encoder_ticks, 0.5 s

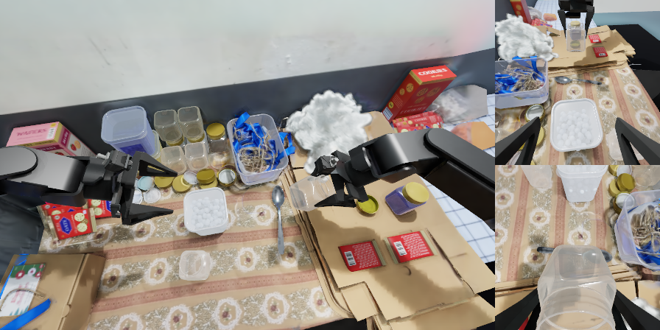R joints -27 44 47 -99 -43 57 47, 420 -134 164, -5 60 -80, 99 10 2, 62. L joints 56 -67 -96 104 40 -34 15, 395 180 223, 5 -90 -42, -100 -5 0, 78. Torso joints 212. Base. Camera 220 24 629, 50 0 -86, -1 -100 0
1744,2551,2577,926,1557,2700,2580,62,2685,1287,950,3231,2499,1658,2219,78,212,0,0,2048

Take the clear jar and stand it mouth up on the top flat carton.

1674,2588,2704,893,1549,2658,2882,56,2686,1283,950,3234,2498,1658,2220,79,212,0,0,2048
